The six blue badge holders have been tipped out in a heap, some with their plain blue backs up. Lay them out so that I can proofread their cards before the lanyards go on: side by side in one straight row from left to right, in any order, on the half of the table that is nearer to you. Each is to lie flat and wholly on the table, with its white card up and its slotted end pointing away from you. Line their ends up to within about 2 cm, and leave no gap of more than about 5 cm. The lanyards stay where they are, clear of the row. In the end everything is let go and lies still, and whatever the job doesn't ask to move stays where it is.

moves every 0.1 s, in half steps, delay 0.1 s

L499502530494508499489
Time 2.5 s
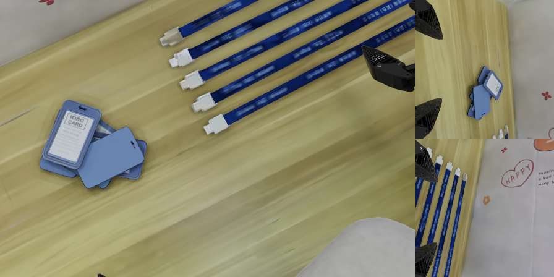C578 R560697333443558558573504568093e604688223 L448732245474559576595501532093e489658122

L496504558487518500489
L494488555495514502491e435546529
L495488557495514502500e433546539
L496502563487520500500
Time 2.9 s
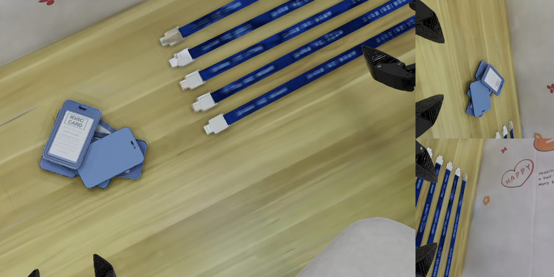C578 R560697333443558558573504568093e604688223 L448734253481566573597502524082e479667129

L491490582490522502500
L491492584490520502500
L494496581487520500500
L492496581486522502500
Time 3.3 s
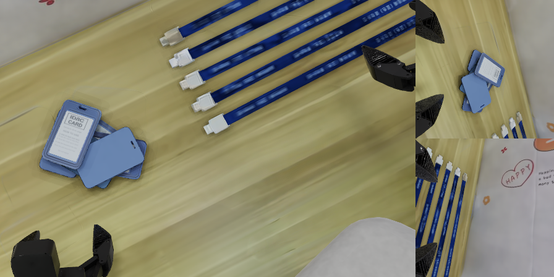C578 R560697333443558558573504568093e604688223 L447735267492573567600503509082e464679145

L491494582488522503500
L492498581488522501500
L493498579487522500500
L490502577486520502500
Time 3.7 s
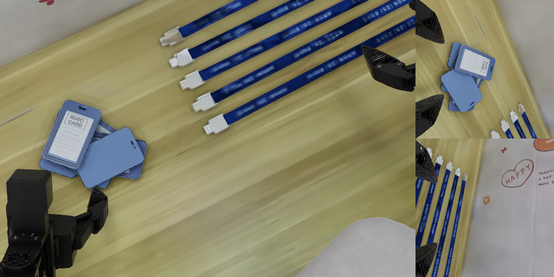C578 R560697333443558558573504568093e604688223 L446735282502580560600503493082e449684169

L492500576486520502500
L495504566487520500500e437464598
L493502548490514502500e453466566
L489510532492510503500
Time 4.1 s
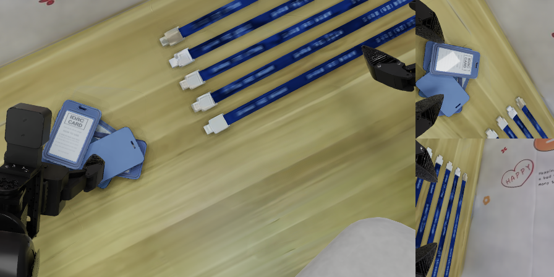C578 R560697333443558558573504568093e604688223 L446735296510585551598502479082e437680189

L496518527493510501500
L496518522493508501500
L496514518493506501500
L497510516496506500500
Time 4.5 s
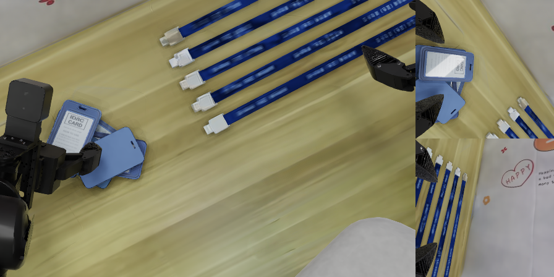C578 R560697333443558558573504568093e604688223 L445738301512588546596501473082e433675197

L498508514497506501500e481478522
L497510512496504503500e482478520
L492510512496504503500
L497510512496504500500
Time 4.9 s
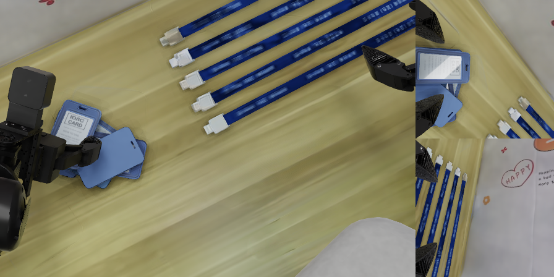C578 R560697333443558558573504568093e604688223 L445740304514589544595500469082e430672202

L495508506
L497502505
hold
hold
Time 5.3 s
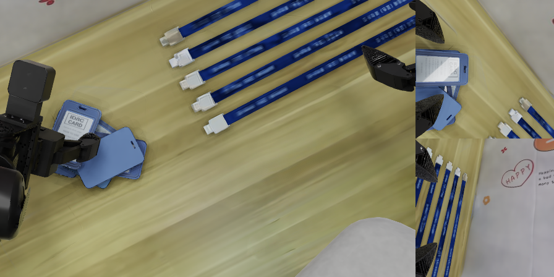C578 R560697333443558558573504568093e604688223 L444741305514590542595500468082e429670204

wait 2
L501524498
L500548496501502503500
L503554488
L503546488
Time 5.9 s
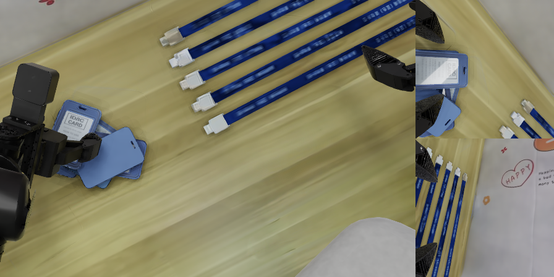C578 R560697333443558558573504568093e604688223 L444746306514589543594501467082e430671204

L500526496
L501516494
L502506496498500499480
L502504496498500499480
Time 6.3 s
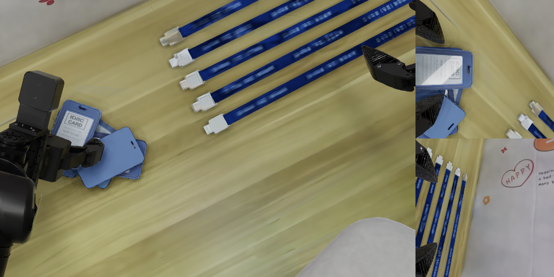C578 R560697333443558558573504568093e604688223 L444751305514590542594501467080e431672203

L501502498500500500484
L498502499500498500494
L498502499500498500494
L499502497500500500494
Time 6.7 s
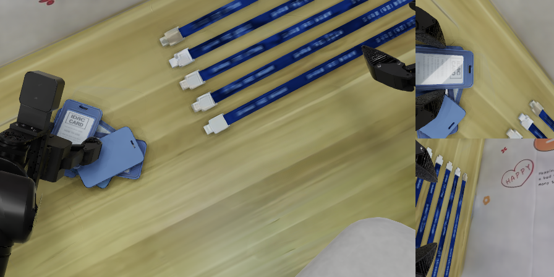C578 R560697333443558558573504568093e604688223 L445751305514590542594501467068e431672203

L501486498500500500488
L500470500
L499450506
L497438510
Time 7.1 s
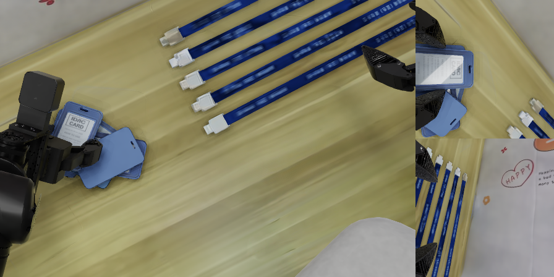C578 R560697333443558558573504568093e604688223 L445748303514590541594500467068e430672203

L497456512
L497480510e491490505
L498494504
L496498503
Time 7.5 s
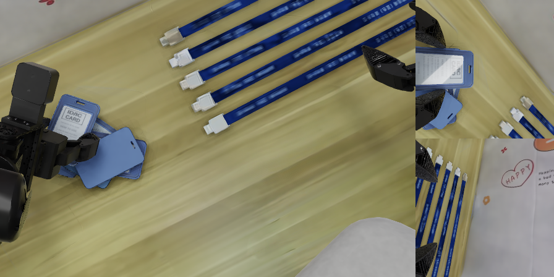C578 R560697333443558558573504568093e604688223 L445742304514590542595500467068e429670203

L498498504
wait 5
L516494477507492495490
L531490453512484488490
L539492437516478485490
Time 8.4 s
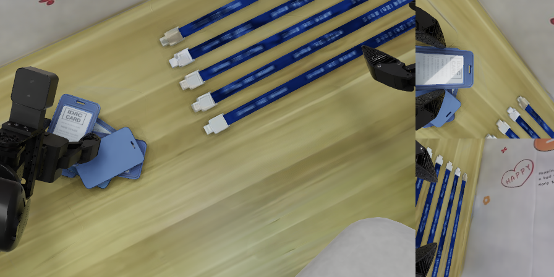C578 R560697333443558558573504568093e604688223 L447740303514588546596500471068e430672199

L537488438519474485490
L529492454513482486490
L524494454513484486490e526510413
L531490449518478486490e539506390
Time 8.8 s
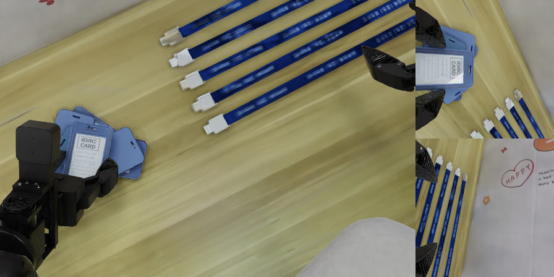C578 R560697333443558558573504568093e604688223 L454738292515580558599492485068e438680179

L524500450511484490490
L529502449512484488490
L531498444518478486490
L530508446510484489490
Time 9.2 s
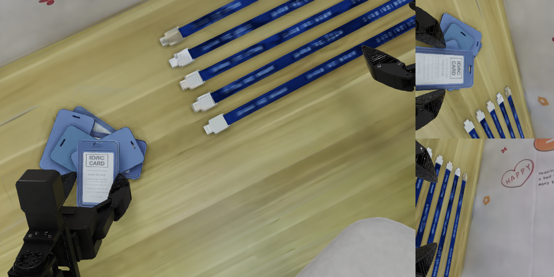C578 R560697333443558558573504568093e604688223 L459736284513571569599485497068e446680161

L529510445495482497490
L529504445488476503490
L535502459492484498490
L531506459490482502490
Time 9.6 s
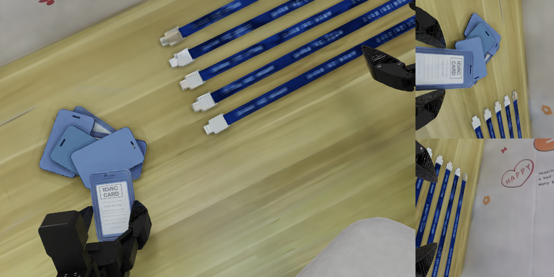C578 R560697333443558558573504568093e604688223 L465738273504573568598484511068e458680149

L532514447481476507490
L540510459486484502490
L534520465488484503490
L528538456481476507490
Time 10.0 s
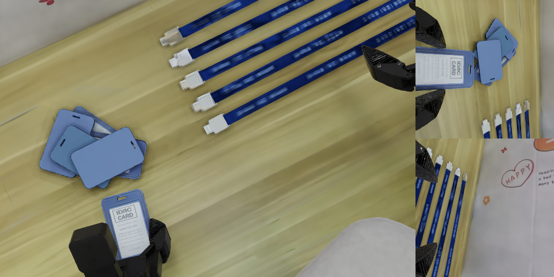C578 R560697333443558558573504568093e604688223 L470741264491579560596490527068e471682147

L534532465484484501490
L523540480486486502490
L510556485484480506490e532514526
L515552492488488501490e503510517
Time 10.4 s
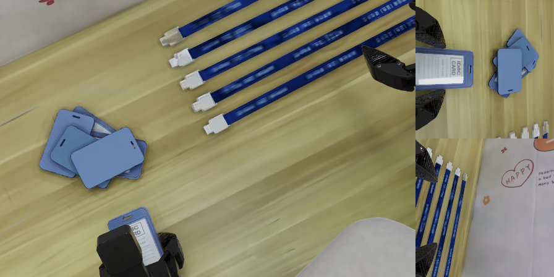C578 R560697333443558558573504568093e604688223 L473749258479585548591499541068e481683148

L509538500
L497518501500500500515
L501506498500500500515
L501500498500500500511e474500499
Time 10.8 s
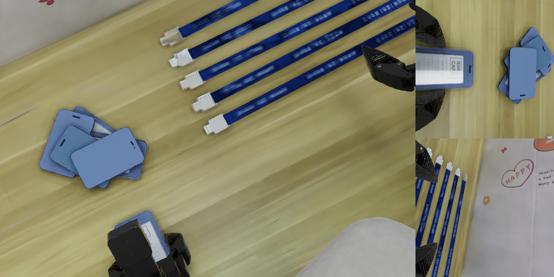C578 R560697333443558558573504568093e604688223 L475756258478587545590500544069e481685151

L501500498500500500505e468500498
L497478501496508503500
L500456500495514502500
L490446517496522505500
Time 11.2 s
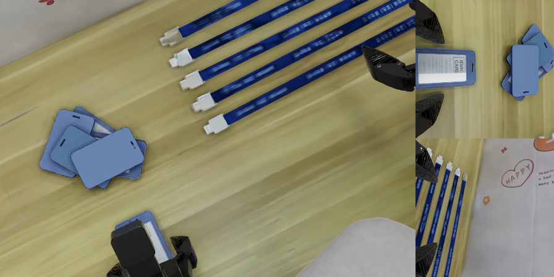C578 R560697333443558558573504568093e604688223 L476753256480588543591501541081e477685152

L485454522490530506500
L480460533489534508500e446524580
L476464542492534507500e442522592
L469476541489534510500
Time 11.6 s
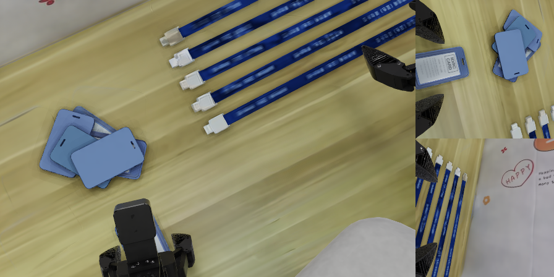C578 R560697333443558558573504568093e604688223 L475745260487591540598506518081e470689164

L474480545488532507500
L470490543487534509500e374472595
L469494541486536511500e378458592
L470496539486536511500
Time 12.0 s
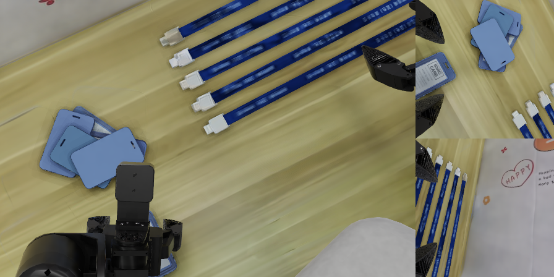C578 R560697333443558558573504568093e604688223 L473741268494594535599510492081e452687184

L470496539486536511500
L473496538487536509500e408422594
L468496538487534509500
L464496538486534511500
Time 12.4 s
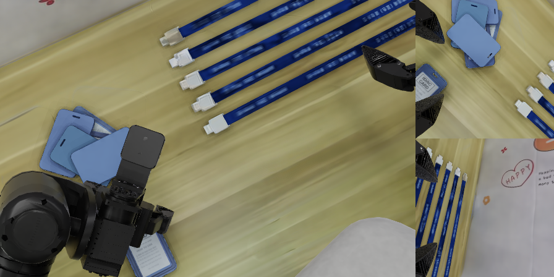C578 R560697333443558558573504568092e604688223 L470741276498596526593511464081e435675203

L468496538486534511500e450402589
L466494539488534512500
L466496539488534512500
L476498537487536509500
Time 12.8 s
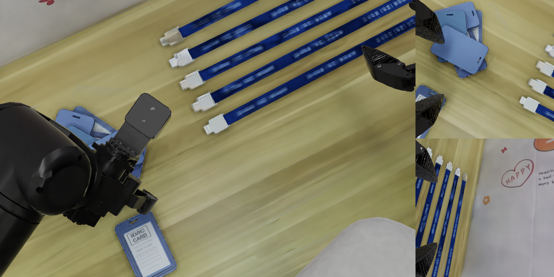C578 R560697333443558558573504568092e604688223 L465741284499599517579511440081e427657221

L476498537488536507500e490394571
L472502531489532510500e499400562
L464506525490526511500
L473508518492522507500
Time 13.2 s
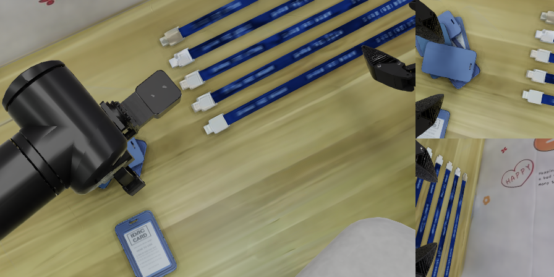C578 R560697333443558558573504568092e604688223 L463741292498600508561508421081e427640234

L478504509496510505500
L485508504496506503500
L488514506496508503500
L490516506496510503500
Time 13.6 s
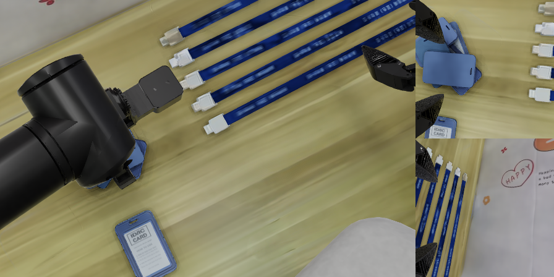C578 R560697333443558558573504568092e604688223 L461742295496600505553506415081e429635239

L489514504496508500500e509480513
L487514505495508502500e509482513
L484512506496508503500
L490508502
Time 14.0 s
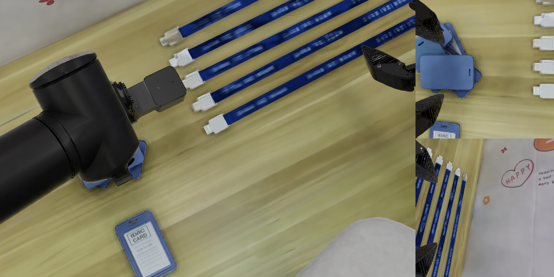C578 R560697333443558558573504568092e604688223 L461745296495600502545504411081e432632242

L492504498
L494502499
L494502499
L494502499
L494502499
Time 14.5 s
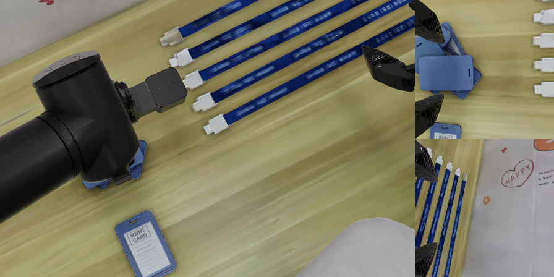C578 R560697333443558558573504568092e604688223 L460745296495600501544504410081e433632242

L494500499
L496500500
hold
hold
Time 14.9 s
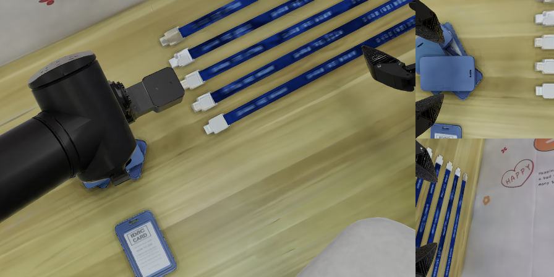C578 R560697333443558558573504568092e604688223 L460745296495600502545504411081e432632242

hold
L498518490502498505500
L496538480505496509500
L504544478
L506536487
L500520500
